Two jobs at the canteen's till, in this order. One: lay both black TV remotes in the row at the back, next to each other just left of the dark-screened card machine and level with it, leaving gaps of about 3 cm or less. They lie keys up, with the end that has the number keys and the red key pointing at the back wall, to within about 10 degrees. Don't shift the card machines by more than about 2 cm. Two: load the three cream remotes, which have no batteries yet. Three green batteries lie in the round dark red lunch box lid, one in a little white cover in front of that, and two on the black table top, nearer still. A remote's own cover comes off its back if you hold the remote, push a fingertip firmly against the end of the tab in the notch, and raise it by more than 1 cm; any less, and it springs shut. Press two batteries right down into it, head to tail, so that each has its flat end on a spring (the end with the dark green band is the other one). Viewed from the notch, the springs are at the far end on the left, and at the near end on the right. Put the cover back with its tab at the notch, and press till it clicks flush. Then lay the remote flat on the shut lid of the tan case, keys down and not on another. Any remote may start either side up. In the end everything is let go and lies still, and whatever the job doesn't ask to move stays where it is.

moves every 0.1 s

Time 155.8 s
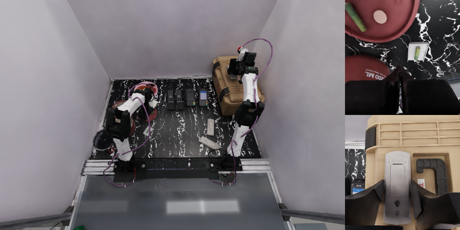C560 R603678446495553585600501505048 L450724367498600494586499449000

R502489501506499501490
R502496501504499500490
R501499500504500500490
R500494500505500500490
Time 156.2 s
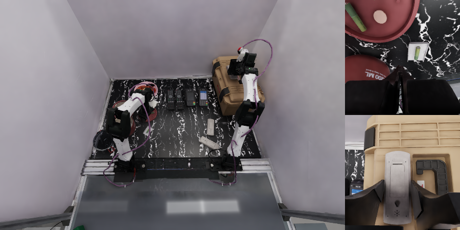C560 R604680447494552585600501506049 L450724367498600494586499449000

R500496499504500500490
R500499496
R500501495
R500503494
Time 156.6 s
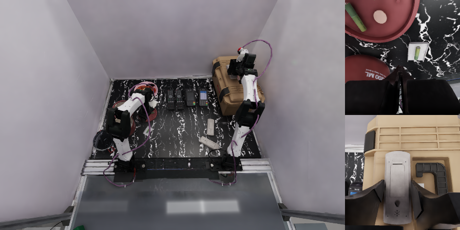C560 R604680448494549587600501506049 L450724367498600494586499449000

R500503494
R500503494
R500504493499500501514
R500504493499500501514
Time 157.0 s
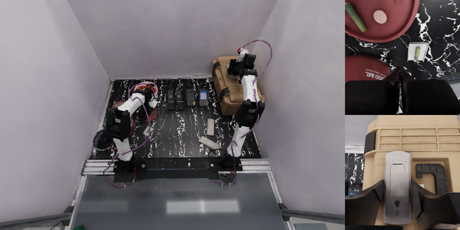C560 R604681449494548588600500506054 L450724367498600494586499449000

R500504493498500501513
R500499493
R500499493
R500500493
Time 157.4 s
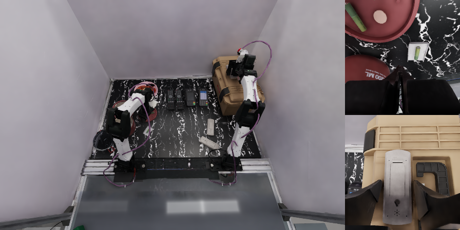C560 R604681448494548587600501506061 L450724367498600494586499449000

R500500495
R499500497
R499499499
hold
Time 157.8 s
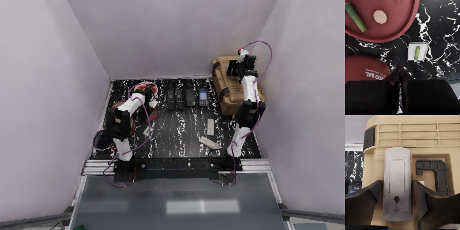C560 R604681447494549587600501506061 L450724367498600494586499449000

hold
R499489500
R499479500
R499469501
R500465504
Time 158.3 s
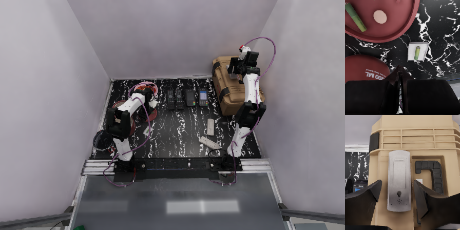C560 R604671445494548588600500506061 L450724367498600494586499449000

R501474506
R501488506497500501500
R489504499492501502508
R476514490489502504508
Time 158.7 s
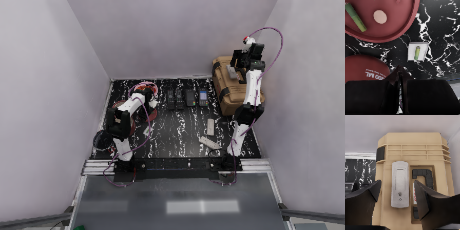C560 R603661445494546589600500506065 L450724367498600494586499449000

R463518483488503505505
R467512488491503504500
R465504483494504503500
R469495479497505502500
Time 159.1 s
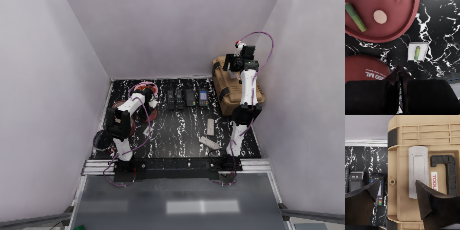C560 R593668441492557582600506506068 L450724367498600494586499449000

R468495473497506501500
R478490482501506500500
R477495483501506500500
R478504482500506500500
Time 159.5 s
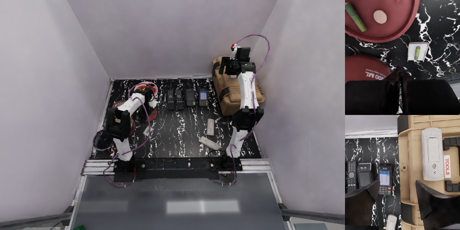C560 R584668429494562578600507502068 L450724367498600494586499449000

R476511478498506501500
R480504487501505500500
R481501487504505500500
R484504485504506500500
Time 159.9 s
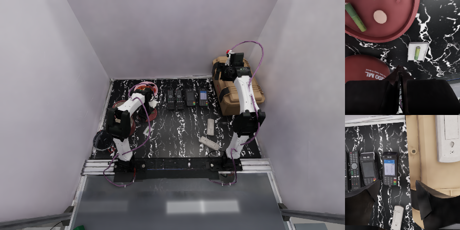C560 R578673420495568574600508499068 L450724367498600494586499449000

R483512478502506499500
R485504488504505499500
R486505489505505499500
R488509488504506499500
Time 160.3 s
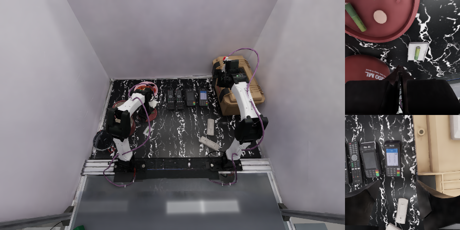C560 R573677412497569572600508497068 L450724367498600494586499449000

R488518480502506499500
R489511487503505499500
R491511488504505499500
R493513488505505499500
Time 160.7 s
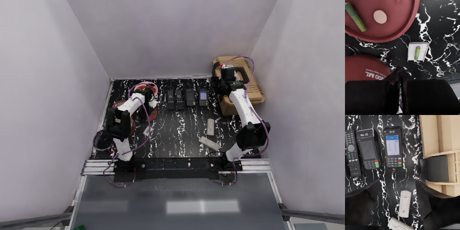C560 R570684402499572569600507494068 L450724367498600494586499449000

R492522481503505499500
R493515487503505499500
R494514489504505499500
R495516489505505498500
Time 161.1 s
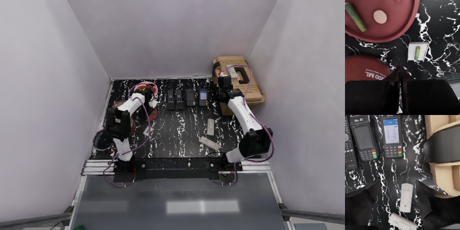C560 R568691393501574567599507491068 L450724367498600494586499449000

R495526482503505498500
R496518488504504498500
R497517490505505498500
R499519490505505498500
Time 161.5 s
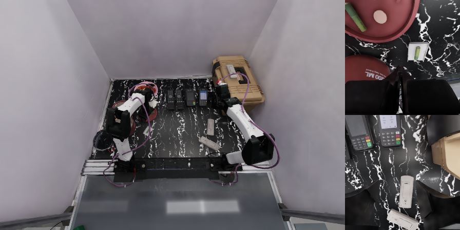C560 R567699384503575566599505490068 L450724367498600494586499449000

R499527483504505498500
R499520489504504498500
R500519491504505498500
R501520491505505498500
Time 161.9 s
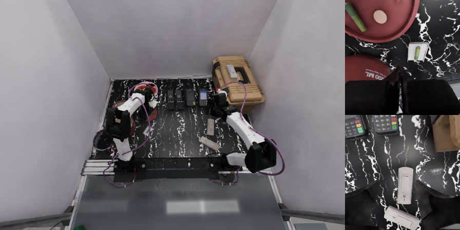C560 R567707376505576565599504488068 L450724367498600494586499449000

R501529485504505497500
R501523489503504497500
R502520492504504497500
R503518496505505498500
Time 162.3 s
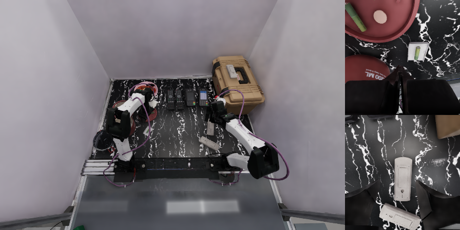C560 R567715368507577563599502487068 L450724367498600494586499449000

R504521493505504498500
R503519493504504498500
R502513498505504498500
R501508502505503498500
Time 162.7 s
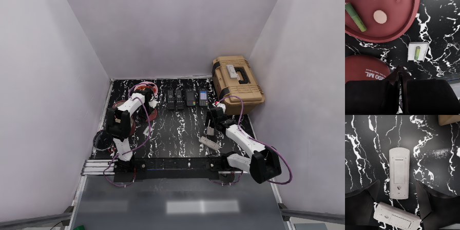C560 R568722363508577563599501485068 L450724367498600494586499449000

R501508506505503498500
R501508508505503498500
R500509509504503498500
R500509509504502498500
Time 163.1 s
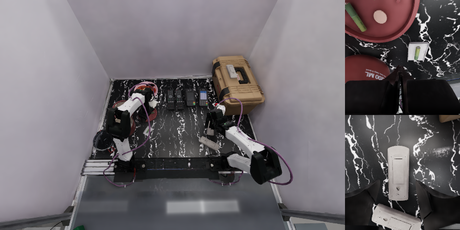C560 R568724362509576564599502485068 L450724367498600494586499449000

R500510509503502498500
R500512509503502498500
R500511508502502497500
R500507508502502497500
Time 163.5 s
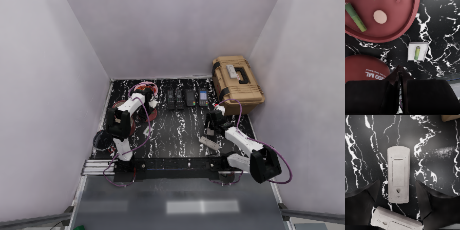C560 R568726363508576565599502485068 L450724367498600494586499449000

R500504508503502498500
R501503508503502498500
R501503507502502498500
R501503506502502497500
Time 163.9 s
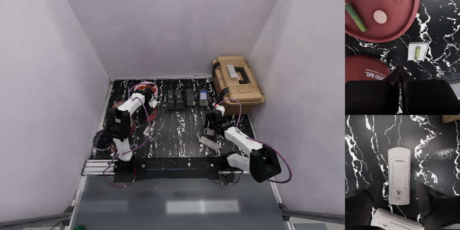C560 R568727364509575565599502484068 L450724367498600494586499449000

R501503505501502498500
R501502504
R501501502
hold
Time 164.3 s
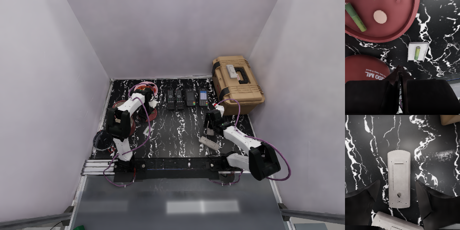C560 R568727365511574566599501483068 L450724367498600494586499449000

hold
hold
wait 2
R501507499
R501512499
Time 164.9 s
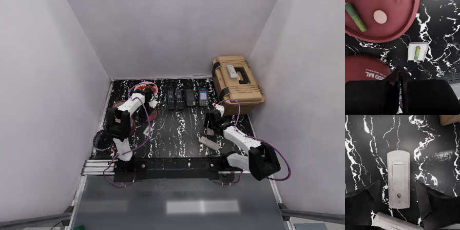C560 R568728365511574566598500483068 L450724367498600494586499449000

R501511500
R499510502
R498506504
R498507504502498501500
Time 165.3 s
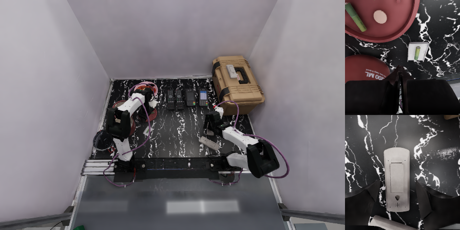C560 R569732364512575565598500483068 L450724367498600494586499449000

R499507503
R499507503
R497506504
R497505504
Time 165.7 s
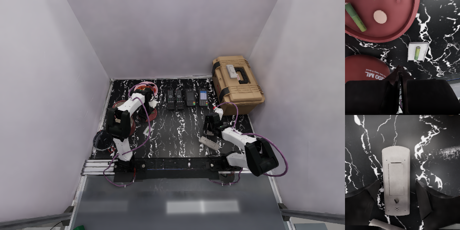C560 R569735364512575565598500483068 L450724367498600494586499449000

R497503503
R498500503
R498499502
R499499502
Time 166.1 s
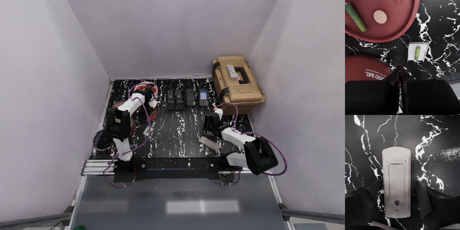C560 R568735365511574566598500483068 L450724367498600494586499449000

R499499501500499500460
R499499501500499500460
R498499501500498500460
R499499501500499500460
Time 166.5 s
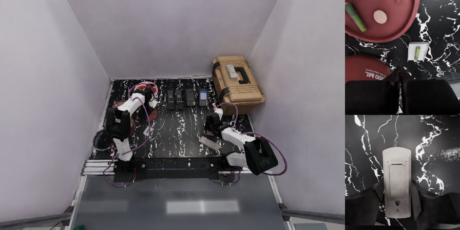C560 R568735365511574566599501483048 L450724367498600494586499449000

R499499501500499500460
R499499501500499500460
R499499501
R499499501
